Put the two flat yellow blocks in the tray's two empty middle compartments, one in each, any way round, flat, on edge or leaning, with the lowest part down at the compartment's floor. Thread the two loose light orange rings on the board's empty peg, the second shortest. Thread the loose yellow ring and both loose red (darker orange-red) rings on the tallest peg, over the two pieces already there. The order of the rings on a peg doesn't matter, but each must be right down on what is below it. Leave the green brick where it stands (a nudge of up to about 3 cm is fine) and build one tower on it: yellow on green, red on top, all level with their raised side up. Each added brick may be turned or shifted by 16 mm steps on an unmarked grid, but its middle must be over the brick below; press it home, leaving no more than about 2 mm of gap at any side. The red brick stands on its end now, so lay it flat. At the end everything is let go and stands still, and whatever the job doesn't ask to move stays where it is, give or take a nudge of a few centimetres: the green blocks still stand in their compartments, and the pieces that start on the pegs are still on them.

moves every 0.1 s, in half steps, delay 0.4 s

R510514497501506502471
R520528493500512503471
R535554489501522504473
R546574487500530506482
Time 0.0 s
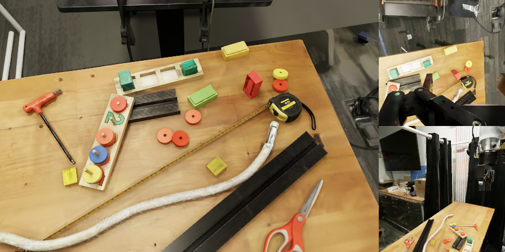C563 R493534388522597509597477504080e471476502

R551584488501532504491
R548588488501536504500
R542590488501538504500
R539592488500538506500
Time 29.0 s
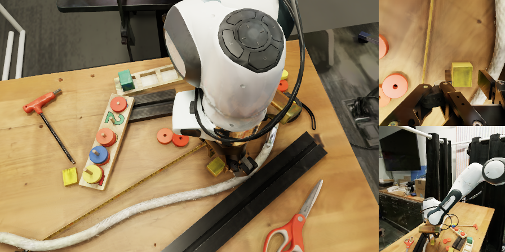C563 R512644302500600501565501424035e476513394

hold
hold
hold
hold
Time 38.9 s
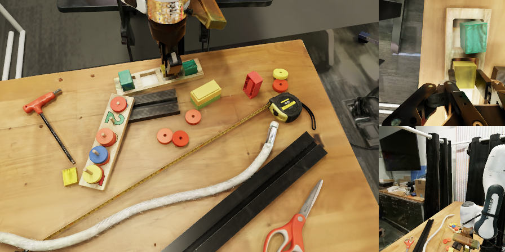C563 R484644361496600498529499404027e475483419

R499502493500500500511
R499498493500500500506
R500498497
hold
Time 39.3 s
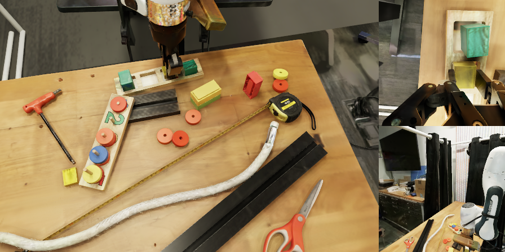C563 R485646361497600498529499404029e475484418

hold
hold
hold
hold
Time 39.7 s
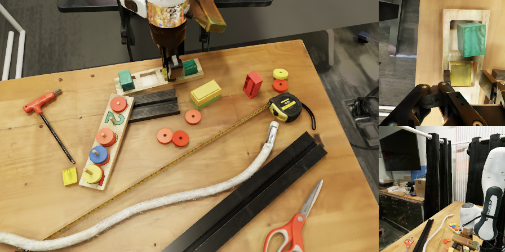C563 R485646360497600497529498404038e475484417

hold
R498480501
R497462500
R475438471
R450416445
R436414428
R432422427
R437436433503496497500
R457456453505496496500
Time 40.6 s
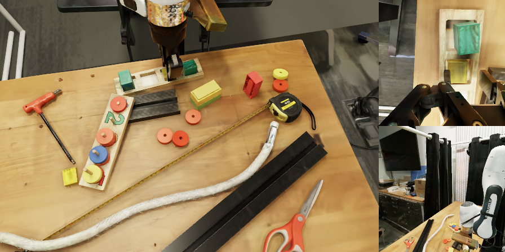C563 R484641357497600497528498404038e473483419

R461462452505496496505
R460466447505496496505
R455464438505496496500
R465472446505496496500
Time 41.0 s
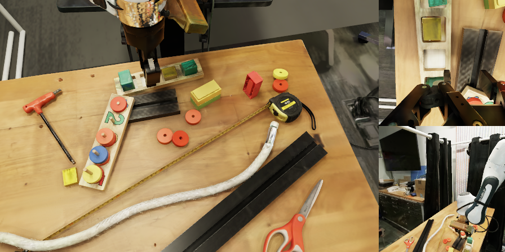C563 R474632346497600496528498404038e469481423

R461480442505496496500
R460486437505496496500
R455486428503496495500
R461490439503496495500
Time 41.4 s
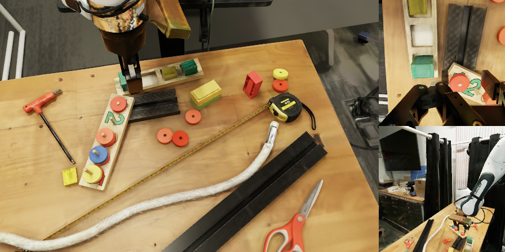C563 R467627338496600497528498404043e467481423

R458494436503496495500
R456496433505496493500
R449498425505498493500
R458500436505498493500
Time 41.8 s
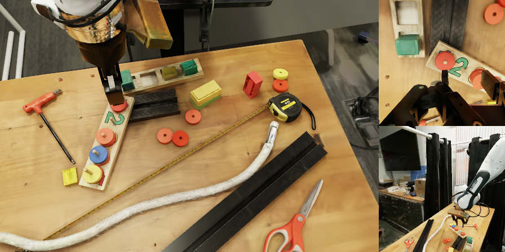C563 R460623329496600497528498404043e464483421

R456508433503496495500
R453514430503496495500
R449518422503496495500
R458518436503496495500
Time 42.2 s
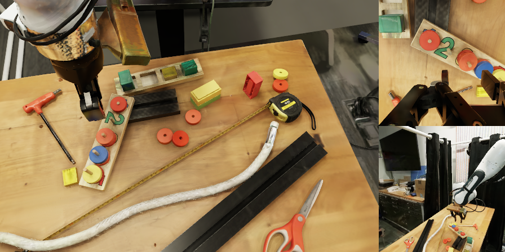C563 R452621319497600498528499404043e461487416

R458532436505496493500
R460546434505496493500
R456556430505496493500
R465548440503496495500
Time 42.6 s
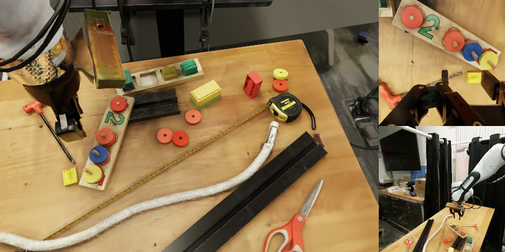C563 R445622311497600498528499404043e458492411

R474558451503496495500
R483560465503496495500
R488558471503496495500
R491552477503496495500
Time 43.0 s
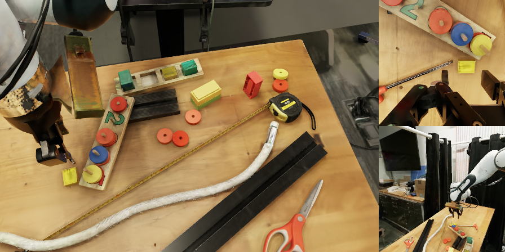C563 R439627303497600499528500404043e455500405

R492544478502496496500
R494534484502496496500
R497526487
R499522490
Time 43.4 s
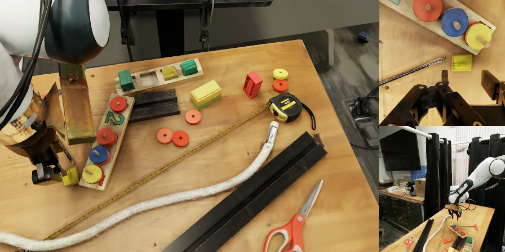C563 R435635298498600499528500404043e453508399

R501522492
R500522494
R502524496
R502522496
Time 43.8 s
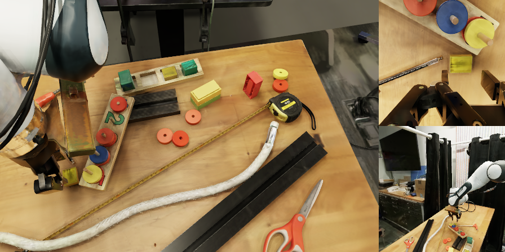C563 R434640296499600500527500404043e452513397

R503516495
R502510493
R502504493
R502502493
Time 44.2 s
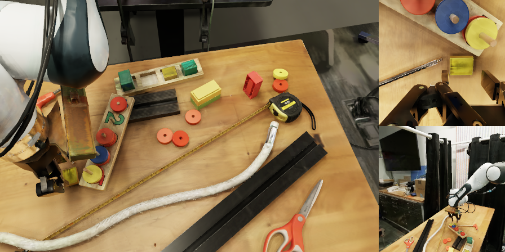C563 R434643296499600501527501404043e452515396

R503504495
R503504495
R502504496
R502504496
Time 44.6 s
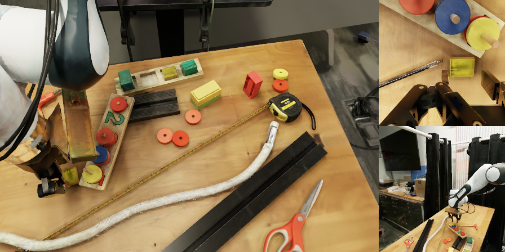C563 R434644296499600501527501404043e452516396

hold
hold
hold
hold
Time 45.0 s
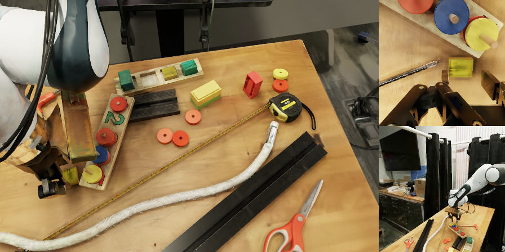C563 R434644295500600500529500404043e452516395

hold
R498506504
R498512504
R497518505
R497518505
R498520501
R499520498
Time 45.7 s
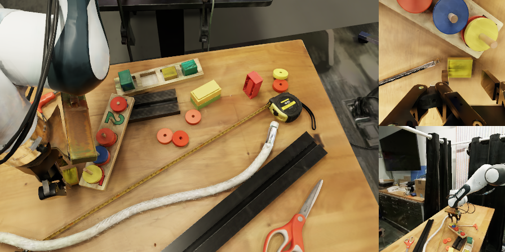C563 R434645295500600500529500404043e453517395

R499518496
R499512496
R500506494
R500502494
